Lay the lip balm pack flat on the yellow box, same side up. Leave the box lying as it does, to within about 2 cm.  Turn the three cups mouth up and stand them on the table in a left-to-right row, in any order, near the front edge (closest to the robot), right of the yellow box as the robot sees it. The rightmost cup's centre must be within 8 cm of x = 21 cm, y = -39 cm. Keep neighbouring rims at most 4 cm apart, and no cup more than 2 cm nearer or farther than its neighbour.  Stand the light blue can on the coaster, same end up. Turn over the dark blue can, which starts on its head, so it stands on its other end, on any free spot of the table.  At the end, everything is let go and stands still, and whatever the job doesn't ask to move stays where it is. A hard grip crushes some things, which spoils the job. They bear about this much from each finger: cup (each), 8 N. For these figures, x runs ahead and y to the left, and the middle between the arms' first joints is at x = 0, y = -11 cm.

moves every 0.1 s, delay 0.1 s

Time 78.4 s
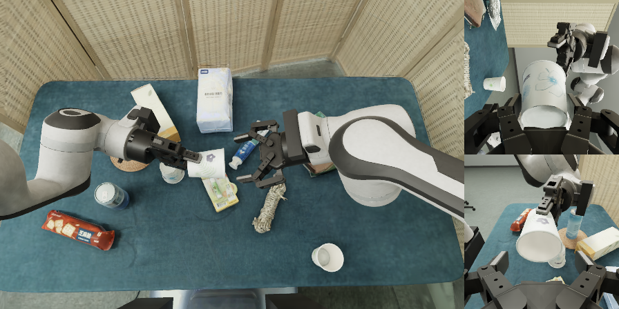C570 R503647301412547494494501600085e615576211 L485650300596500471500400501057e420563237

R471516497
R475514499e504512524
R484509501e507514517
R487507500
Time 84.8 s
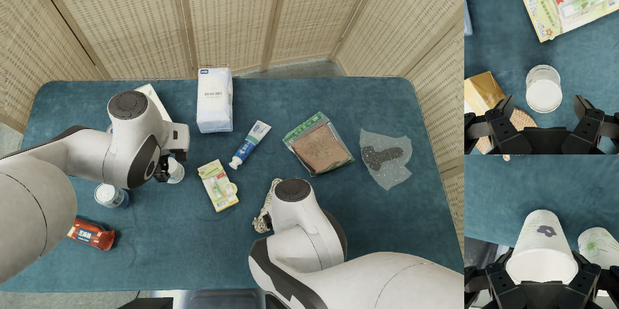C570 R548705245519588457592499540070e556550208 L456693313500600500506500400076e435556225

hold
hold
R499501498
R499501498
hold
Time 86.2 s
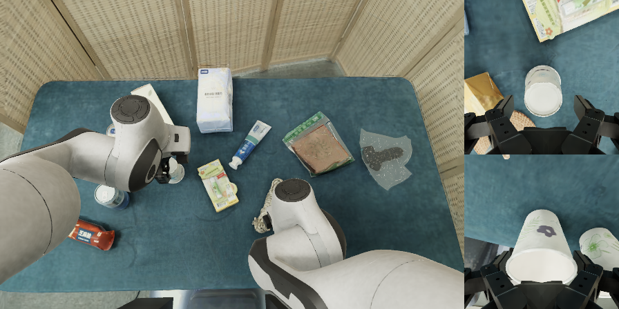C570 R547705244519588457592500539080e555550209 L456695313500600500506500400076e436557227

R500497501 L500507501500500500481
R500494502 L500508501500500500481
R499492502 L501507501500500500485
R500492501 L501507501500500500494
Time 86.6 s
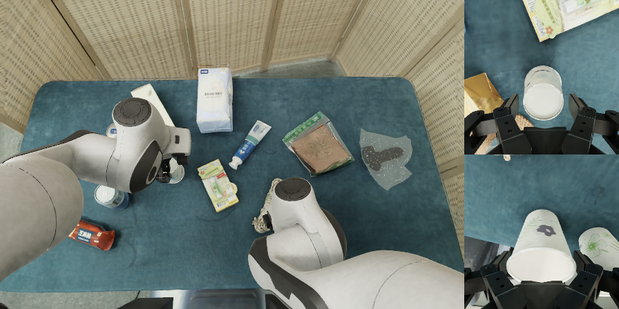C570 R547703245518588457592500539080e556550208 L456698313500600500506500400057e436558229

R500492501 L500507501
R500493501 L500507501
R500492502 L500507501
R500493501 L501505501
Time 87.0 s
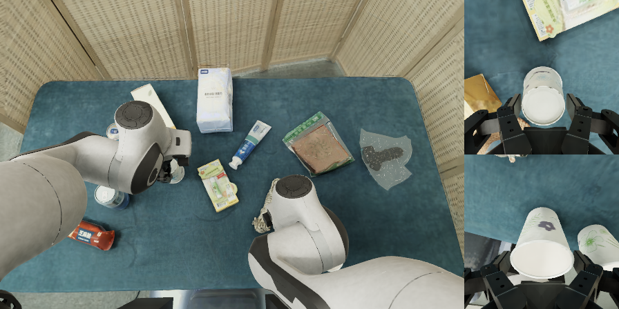C570 R547701245518588457592500539080e558549205 L456701313500600500506500400058e436559230

R501493501 L500504501
R501492501 L500505501
R500492502 L500505501
R500493502 L501505501
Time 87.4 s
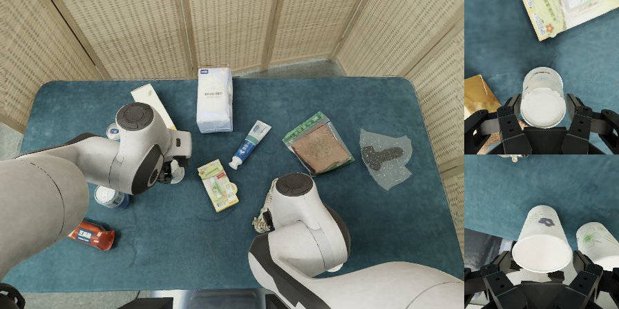C570 R547698246518588457592500539080e559549202 L456702313500600500506500400058e436559232

R500493502 L500505501
R501492501 L500505501
R500492501 L500505501
R500492501 L501505501
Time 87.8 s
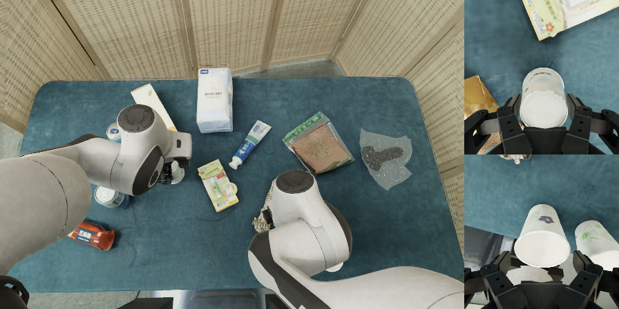C570 R546696246518588457592500539080e560549200 L456704313500600500506500400058e436560233

R500493502 L501504502
R501493502 L500504502
R501493502 L500505502
R501492501 L500507501
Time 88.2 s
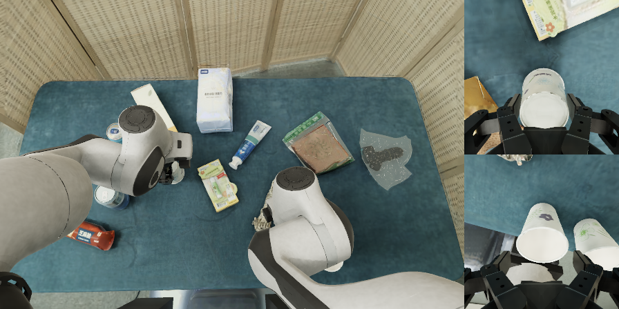C570 R546693247518588457592500539080e561549198 L456704313499600500506500400058e436560233

R500500500 L500500500
R500500500
hold
hold
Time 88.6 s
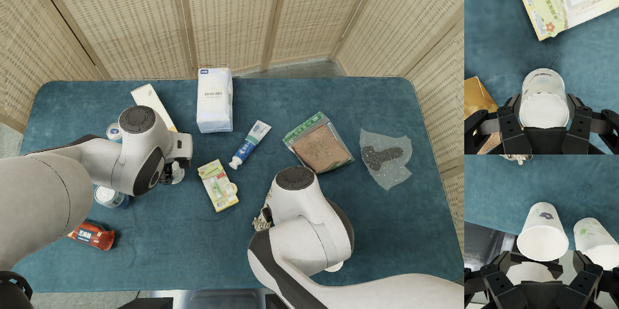C570 R546693247518588457592500540080e562549197 L456704313499600500506500400058e436560232

R500492502 L500486500
R500486503 L500471500
R499483504 L500463499
R500489502 L500478498
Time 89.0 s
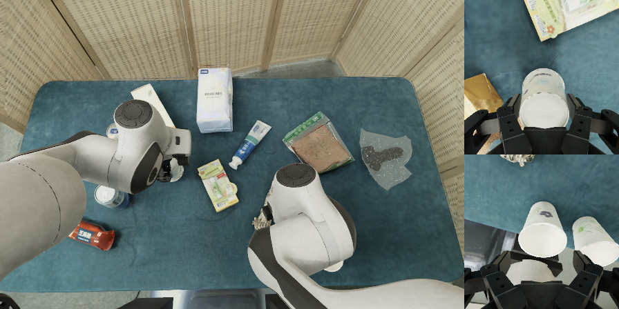C570 R545689248518588457592500539080e563549195 L456694313499600501506501400058e436557228

R500493501 L501488498
R500493501 L501489500
R500491502 L501483500
R500493502 L500484500
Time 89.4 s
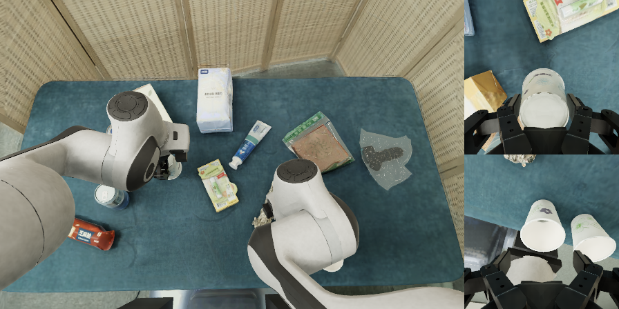C570 R545686249518588457592500539080e564549193 L456688313499600501506501400058e436555222

R500495501 L500490500
R500496501 L500493500
R500496501 L501493500
R500496501 L501492500
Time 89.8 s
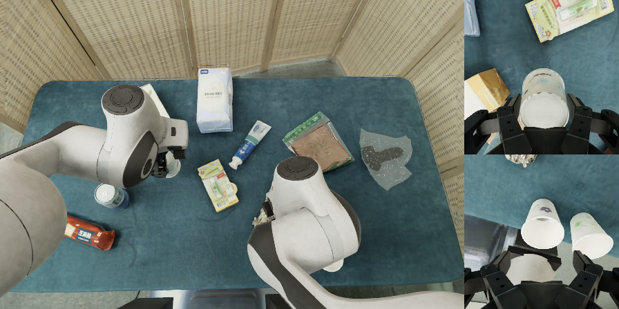C570 R545684249518588457592500539080e565550191 L456685313499600500506500400058e436554219

R500496501 L501492500
R500496500 L500493500
R500497500 L500496500
L501499500
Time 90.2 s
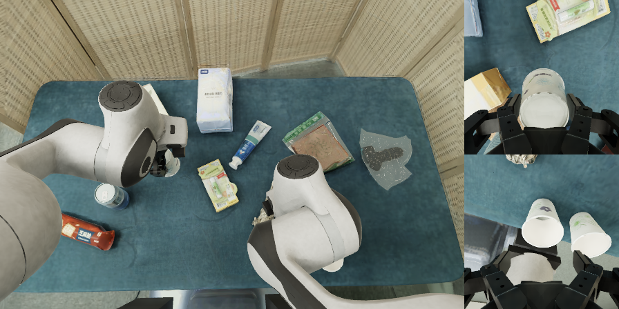C570 R545683249518588457592500539080e565550191 L456682313499600500506500400058e436553218

hold
hold
hold
hold
hold
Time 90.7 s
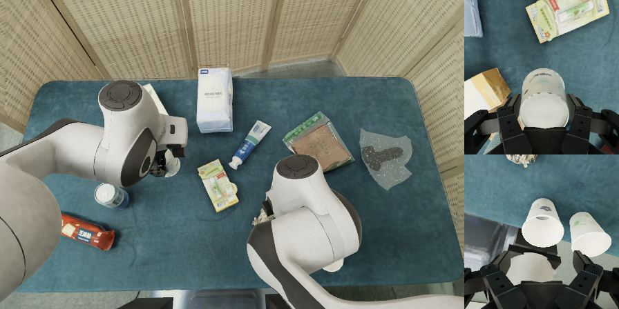C570 R545683249519588457592500539080e565550191 L456682313500600500506500400058e435553217

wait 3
R494497509499502508505 L505497498500500493500
R487494518498504516505 L510494496501500485500
R484492524497505519500 L511492494502500481500
R484494522496504517500 L510493492502500482500
R481495521496504517500 L513493493501500482500
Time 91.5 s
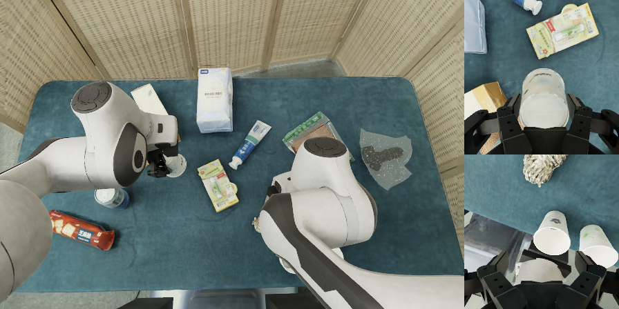C570 R539680257495588453591523533085e566550195 L461680311523597502507500400058e435552214

R483493522497504518500 L512493494501500482500
R485493522497504518500 L511492494501500482500
R483493522497504518500 L510492493501500482500
R482494523497504518500 L511492493501500482500
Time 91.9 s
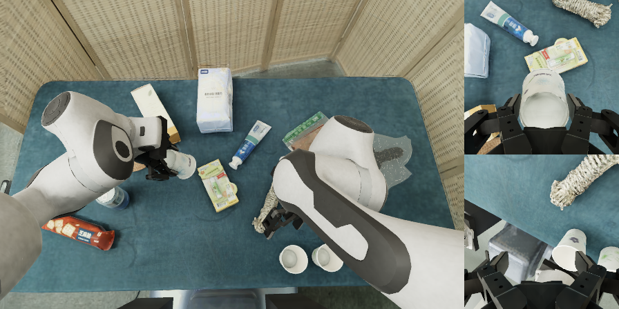C570 R532677266470582451584547527085e563550204 L466677309548588503507499400058e434552213

R483494523497504518500 L510492494501500483500
R484493522497504518500 L511492494501500483500
R484493523497504518500 L511492494501500482500
R484493524497504518500 L510493494502500482500
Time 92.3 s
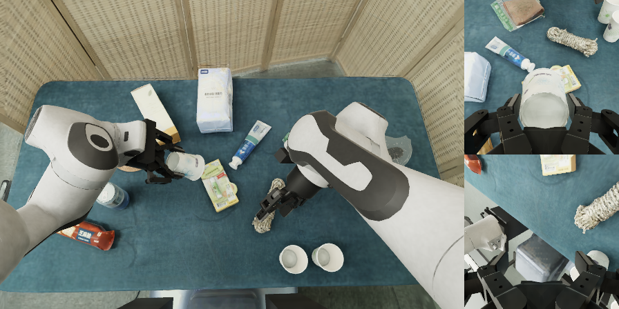C570 R525673275447568450570569519085e557552216 L471673307569572504506499400058e432552213

R485494524497504517500 L509494494501500483500
R485494523497505517500 L510493494501500483500
R485493523497505518500 L511493495501500483500
R485493524498504518500 L509494495501500482500
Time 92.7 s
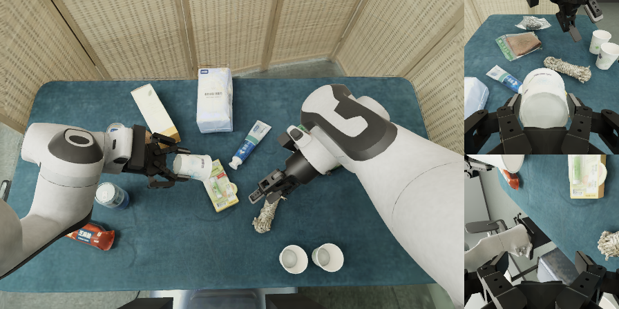C570 R518670283428549451551585511085e551556229 L476670305585552505506500400058e430553217

R486494524498504517500 L510494493501500482500
R485493524497504517500e497518532 L510493494501500483500
R485493523497505518500e501519531 L510493494501500483500
R493497515499503510500 L506496496500500490500
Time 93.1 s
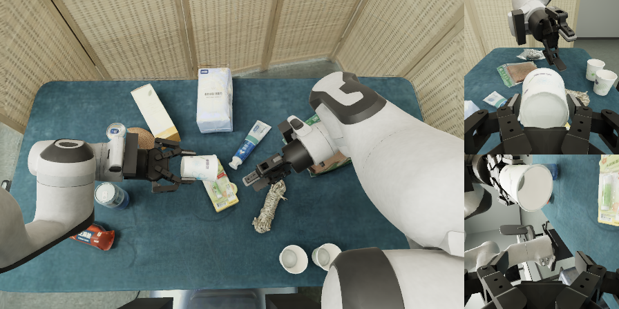C570 R511666293415527454527596505085e548562240 L481666302596528506506500400058e428555223

R493499513499502508500 L503498497500499492500
R489495513499502510500 L505495497500500491500
R491496516498503511500 L507495496500500489500
R498503510499502506500 L502502497500500494500
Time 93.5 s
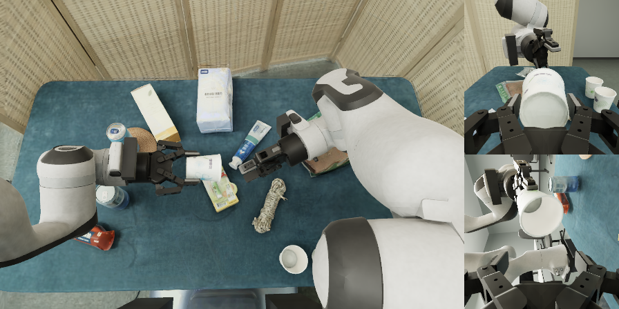C570 R508664297411514457514599502085e548567247 L483664301599515506506499400058e426557227

R496499508500502504500 L502499499500500496500
R494497508500502505500 L503496498500500495500
R495499508499502506500 L503498497500500494500
R498502507499501505500 L502501497500500495500
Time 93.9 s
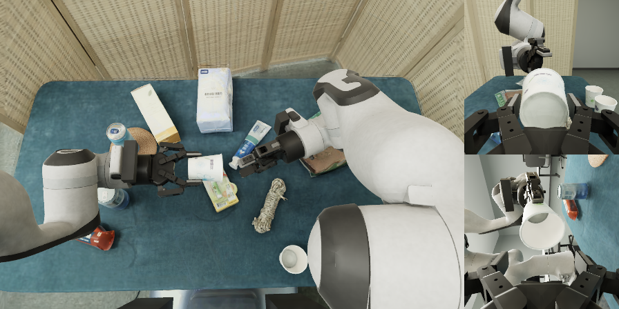C570 R506663300409507459507600501085e548570250 L484663301600507506506500400058e425559230

R497500507499501504500 L502500498500500496500
R496498508499501504500 L503498499500500496500
R496499507499502504500 L503499498500500496500
R499502505 L501500498
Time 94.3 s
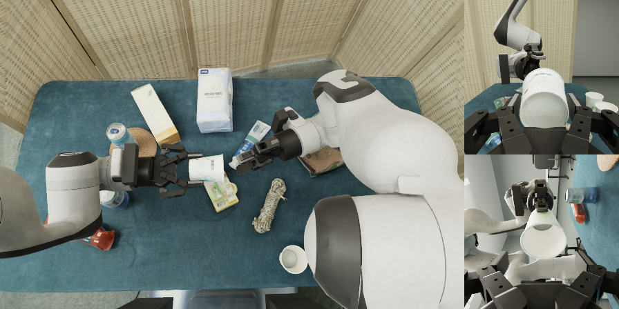C570 R504662302408500460501600499085e549573253 L485663300600501507507500400058e424560233

R500503502
R500502501
hold
R500502501
R500502501
hold
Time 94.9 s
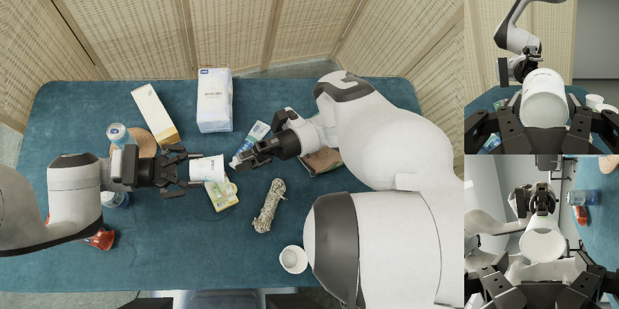C570 R504662303408500460500600499085e548573254 L485663300600500507507500400058e424561233

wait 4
R488500495
R475500491
R469500488
R473500489
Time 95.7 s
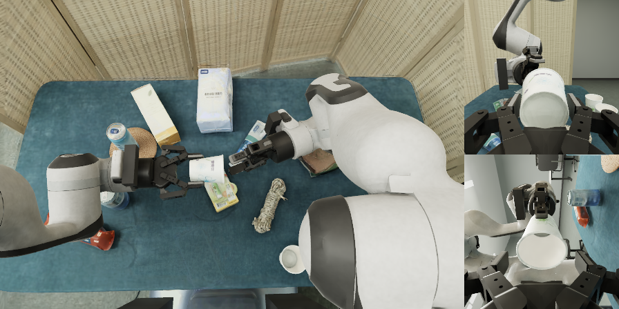C570 R496663300408500460500600500085e546572252 L485663300600500506506500400058e424560233

R484499493
R488499495
R491499496
R493499497
